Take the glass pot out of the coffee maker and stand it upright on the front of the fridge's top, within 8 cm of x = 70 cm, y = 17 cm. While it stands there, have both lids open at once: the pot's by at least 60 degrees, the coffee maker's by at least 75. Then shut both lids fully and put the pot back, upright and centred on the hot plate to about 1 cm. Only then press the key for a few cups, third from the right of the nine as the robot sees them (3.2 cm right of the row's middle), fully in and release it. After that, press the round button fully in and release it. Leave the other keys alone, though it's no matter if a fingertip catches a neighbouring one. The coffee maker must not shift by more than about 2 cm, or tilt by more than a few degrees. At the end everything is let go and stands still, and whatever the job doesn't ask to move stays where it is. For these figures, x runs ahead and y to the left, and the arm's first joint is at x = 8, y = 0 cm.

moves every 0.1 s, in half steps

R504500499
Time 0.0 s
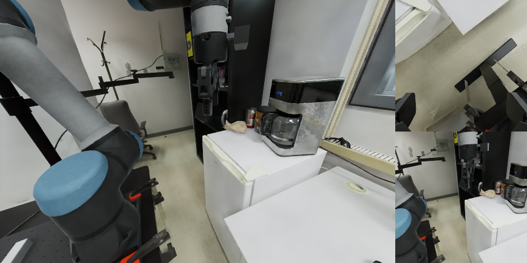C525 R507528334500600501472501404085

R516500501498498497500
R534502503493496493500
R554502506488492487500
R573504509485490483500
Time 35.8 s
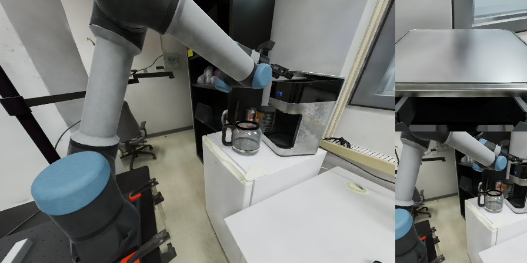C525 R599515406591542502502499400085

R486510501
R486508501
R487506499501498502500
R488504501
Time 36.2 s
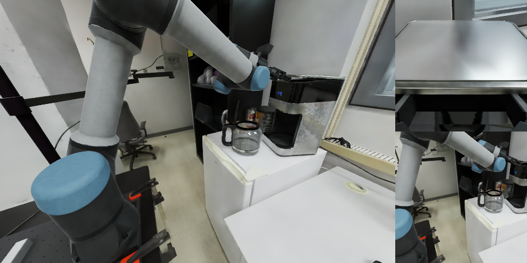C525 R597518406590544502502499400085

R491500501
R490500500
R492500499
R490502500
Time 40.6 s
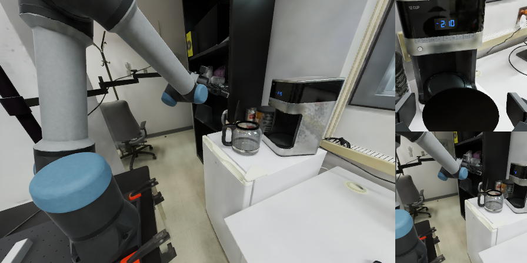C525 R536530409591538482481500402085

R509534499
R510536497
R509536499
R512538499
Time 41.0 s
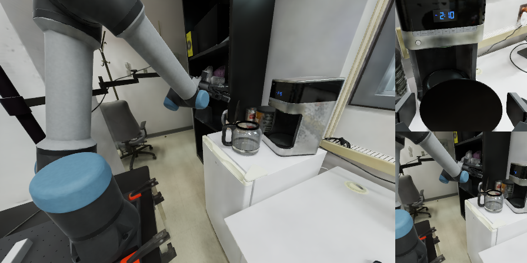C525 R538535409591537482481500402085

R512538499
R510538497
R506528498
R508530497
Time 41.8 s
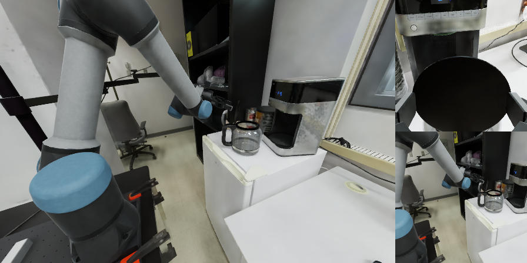C525 R541545409591537482481501402085

R508532497
R512528496
R515526497
R518528497
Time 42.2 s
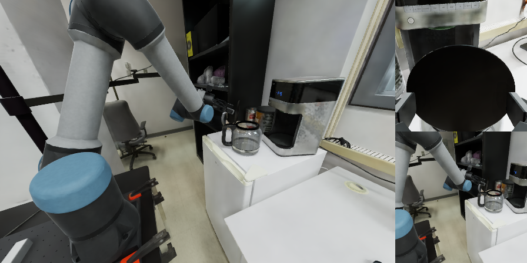C525 R543550408591537482481500402085

R515524497
R516520498
R516516498
R516516498
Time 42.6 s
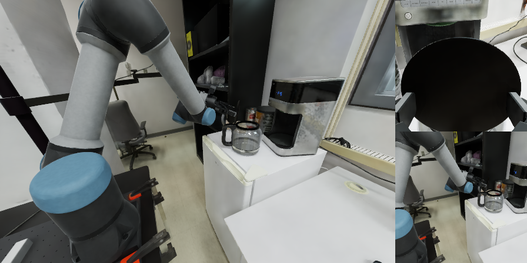C525 R546552408591538482481500402085

R515514497
R513512498
R512510499
R512510499
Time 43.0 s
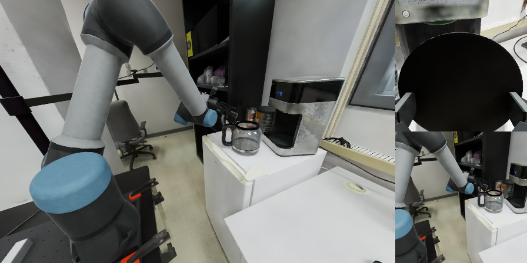C525 R548554407591538482481500402085

R512510499
R512510499
R510508500
R509508499
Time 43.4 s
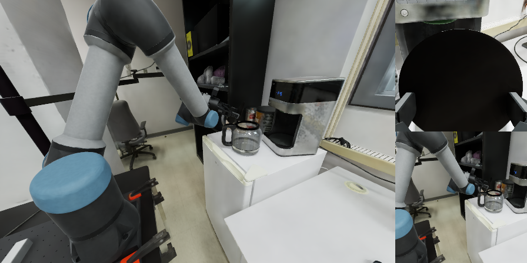C525 R549555407591538482481500402085

R507508500
R507508500
R507508500
R507508500
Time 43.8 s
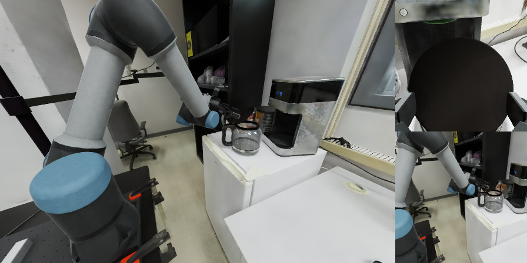C525 R550555407591538482481500402085

R507508500
R506508501
R507508500
R507508500
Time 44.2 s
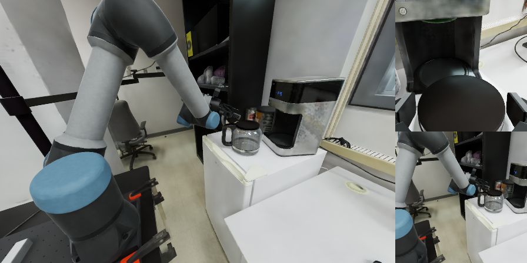C525 R551556406591538482481500402085

R507506500
R507506500
R507506500
R504506499
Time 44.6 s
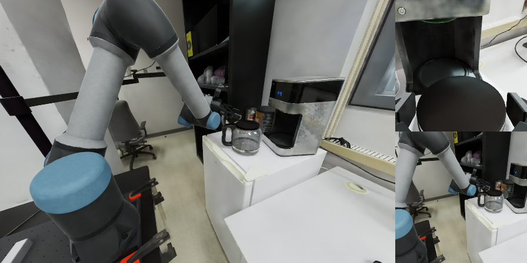C525 R552556406591538482481500402085

R503506500
R503506500
R503504500
R503504500
hold
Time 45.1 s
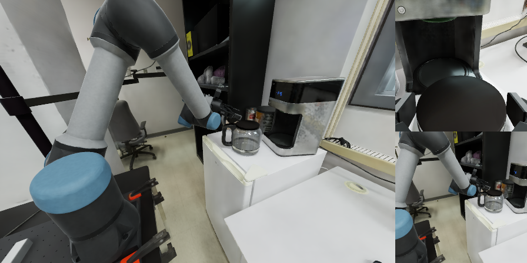C525 R552557406591538482481500402085

hold
hold
hold
R479534505
R438592513
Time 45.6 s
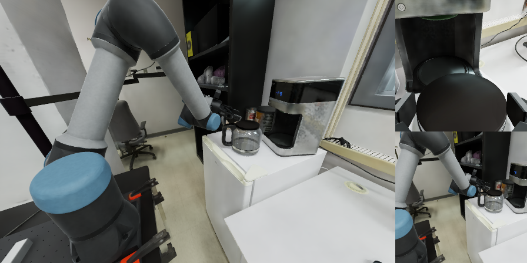C525 R550560407591538482481500402085

R419616514
R444576508
R481524501
hold
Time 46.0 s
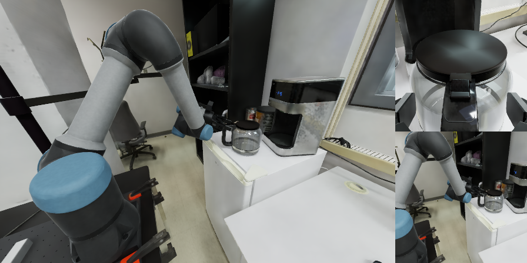C525 R542572408591538482481500402085

hold
hold
R498500501500500500460
R498500501500500500460
R500500500500500500460
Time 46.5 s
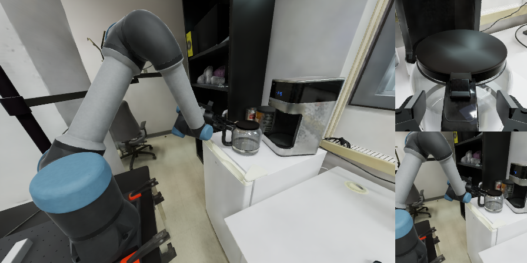C525 R542572408591538482481500402067

R500500500500500500460
R500500500500500500460
R500500500500500500460
R500500500500500500473
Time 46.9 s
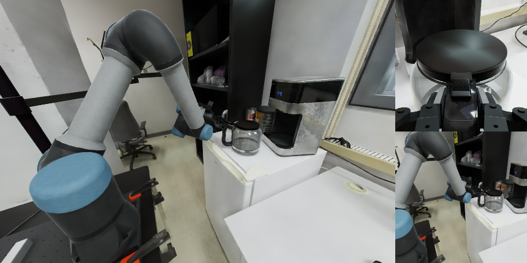C525 R542572408591538482481500402028

R500500500500500500472
R500500500500500500472
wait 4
R500490500
R500480500499500498490
R500470500
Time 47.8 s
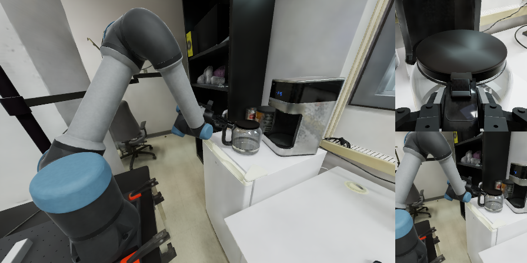C525 R542570408591537482481499402028

R500468500499500496490
R500476500
R500486500
R501492502
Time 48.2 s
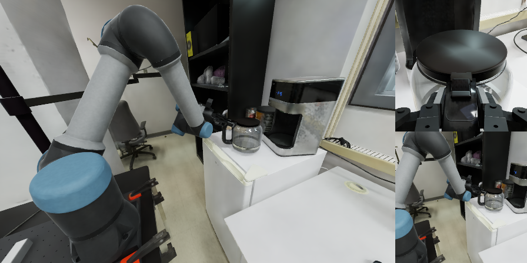C525 R542568408591536482481499402028

R501492502
R501492502
R500494500
R500496500
hold
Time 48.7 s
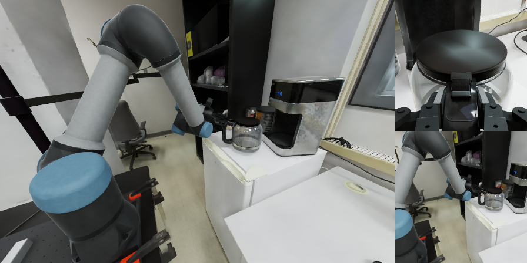C525 R542567408592536482481500402028

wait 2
R510492500
R518484501
R527480503
R528480502501500502490
R530482500
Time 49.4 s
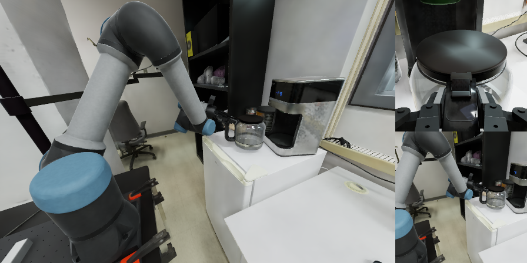C525 R546564409592536482481500402028

R530480500
R528480502
R528480502
R520488500
